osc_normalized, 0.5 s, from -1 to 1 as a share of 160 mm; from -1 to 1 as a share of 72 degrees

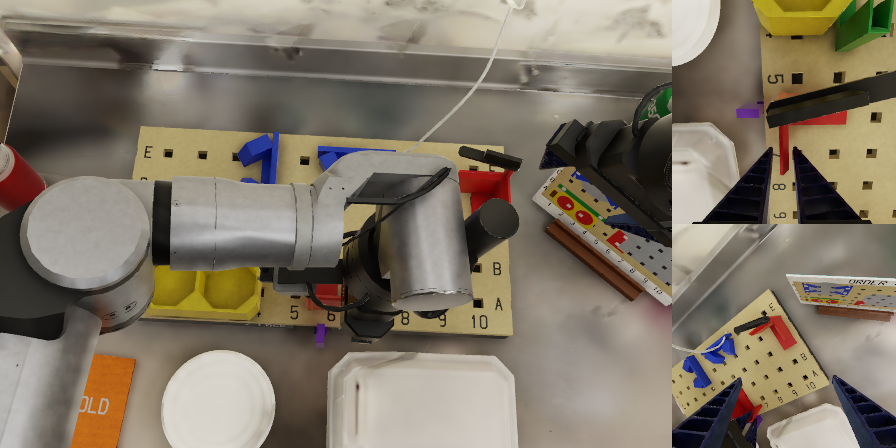R 426 -253 240, 33 11 -94, -51 -82 -28, 92. L 329 -24 81, 0 21 -98, 100 1 0, 23. Camera 149 13 857, 34 -2 -94, 5 -100 3

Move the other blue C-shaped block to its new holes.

[0.000, 0.000, 0.000, 0.000, 0.000, 0.000, -0.79, 0.144, -0.063, 0.212, -0.037, 0.002, -0.220, 0.27]
